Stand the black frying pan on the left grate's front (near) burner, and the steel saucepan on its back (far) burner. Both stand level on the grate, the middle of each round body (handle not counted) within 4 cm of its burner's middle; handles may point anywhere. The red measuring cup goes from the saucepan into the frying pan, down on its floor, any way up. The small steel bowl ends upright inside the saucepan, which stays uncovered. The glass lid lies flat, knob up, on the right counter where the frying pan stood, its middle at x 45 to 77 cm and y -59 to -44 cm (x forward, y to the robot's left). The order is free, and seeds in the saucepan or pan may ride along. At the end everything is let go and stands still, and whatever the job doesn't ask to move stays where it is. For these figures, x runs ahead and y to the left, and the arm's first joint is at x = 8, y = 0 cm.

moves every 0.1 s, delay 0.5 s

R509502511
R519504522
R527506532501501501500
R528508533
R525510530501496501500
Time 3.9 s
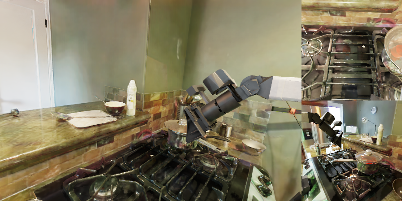C512 R543556373446570547563496578074

R524513528501495501500
R523515529500495501500
R522518529499495500500
R522520531499495500500
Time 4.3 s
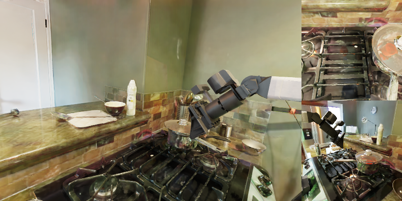C512 R550556381447569550567497574074

R522519531499495500500
R522516532500495501500
R521514533501496502500
R520511535502496502500
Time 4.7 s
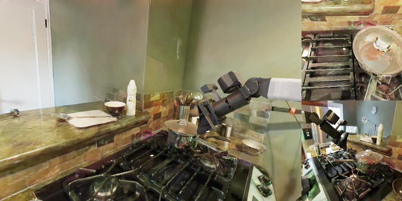C512 R560556392446565553568497573074

R520508537503496503500
R520508538503496503500
R521510538503497503500
R521511537503497502500
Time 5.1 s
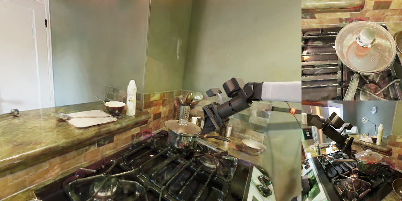C512 R569561402446566552569499572074

R521513537503497502500
R521513537503497502500
R522514537503498503500
R522515538503498503500
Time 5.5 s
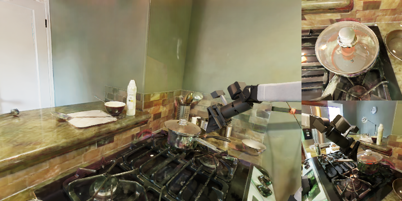C512 R578563413445564554570500572074

R521516538502498503500
R521516538502498503500
R521517538502499503500
R521518537503499503500
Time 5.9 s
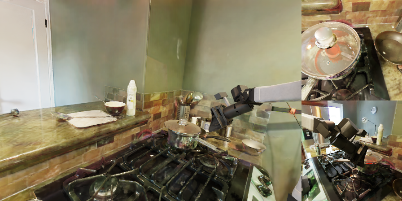C512 R586567425444561556570500571074

R521519537503499503500
R521520538502499503500
R521520539502499503500
R521520538502499504500
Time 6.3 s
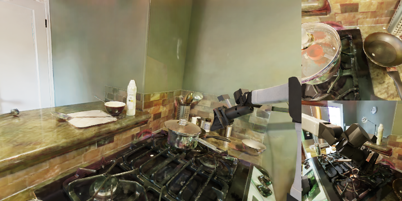C512 R594570436443558558571500570074

R520521537502500504500
R520522536501500504500
R518523534501500503500
R513520524500499503500
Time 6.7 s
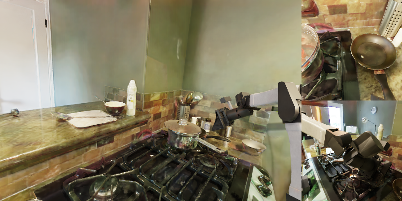C512 R601574449442555560572500569074

R511520518498499503500
R509519515498499503500
R509519514497499503500
R508523509495500503500
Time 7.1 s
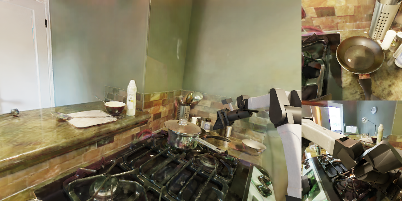C512 R608578461442551563573499568074

R507525506494500502500
R505525503494500502500
R504524502494500503500
R505524502494500503500
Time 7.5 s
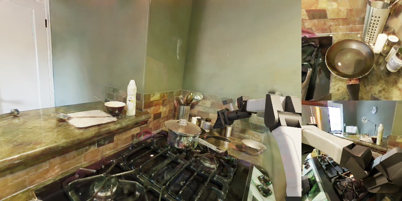C512 R612579469441547565573497568074

R506524502494500503500
R506524502494500502500
R504524499493500502500
R502523497493499502500
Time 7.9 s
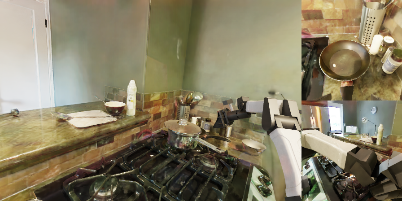C512 R614580473441547566573496568074

R501522495493499502500
R500522494494499502500
R501522494494499502500
R501522495494500502500
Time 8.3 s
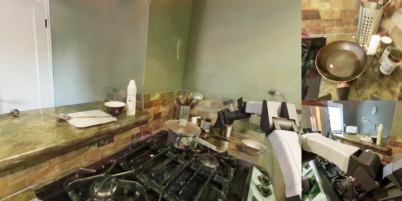C512 R615580476441546567574496568074

R501522495494500502500
R501518496495500501500
R500511496497500501500
R499503498
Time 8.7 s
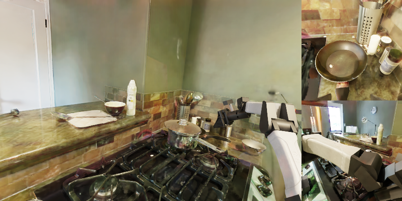C512 R616580476441546566573497568074

hold
R500495501
R500495501
R500495501
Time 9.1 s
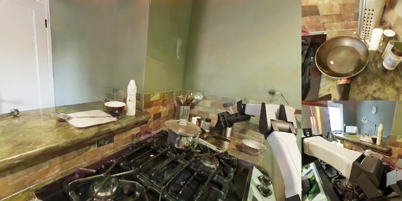C512 R616586475440548564573501568074

R500495502
R500493502
R500493502
R500493502
R500494502
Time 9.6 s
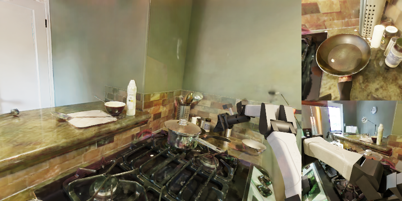C512 R616587474440549563573503568074

R500494501
R500495500
R500495500
R491504503499500498500
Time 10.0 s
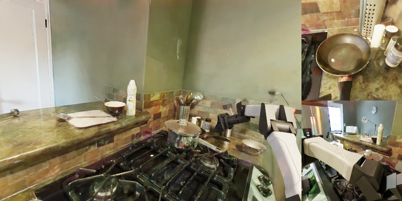C512 R616588474440549563573503568074

R482513506498499497500
R478523508497500496500
R475530510497500495500
R479532509496500496500
R487539507495501497500
R495543506495502498500
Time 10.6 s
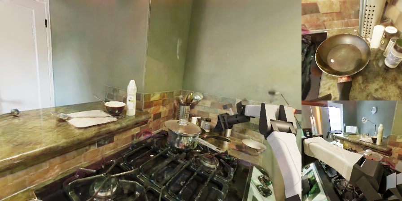C512 R616587475440549563573502568074

R498542506495502499500
R498539505496502499500
R499538503495502499500
R499535501495502499500
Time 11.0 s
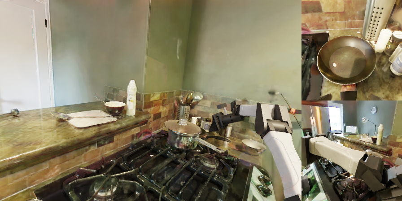C512 R608589477440550562572499570074

R498535501495502499500
R497537500494501499500
R496538500494501500500
R495538500494501500500
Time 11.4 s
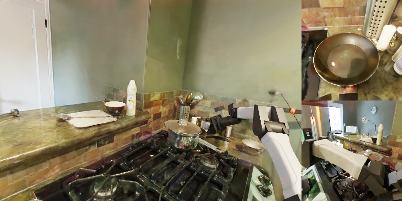C512 R608593478441551562572498569074

R495534500495501500500
R495530499495501499500
R495529498495501499500
R495528498495501499500
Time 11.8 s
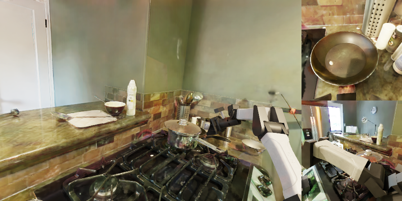C512 R608595479442551563572498569074

R495528498495501500500
R496526498495500500500
R496523498495500500500
R497519498496500500500
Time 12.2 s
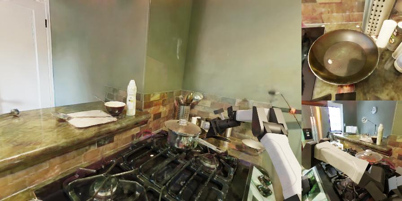C512 R608597479442551563573498569074

R499508499
R501497500
R501493500
R501493500
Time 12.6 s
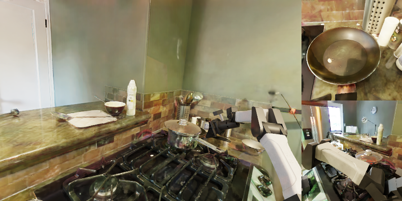C512 R607601479442552562573499569074

R501493500
R501494500
R501494500
R501494500
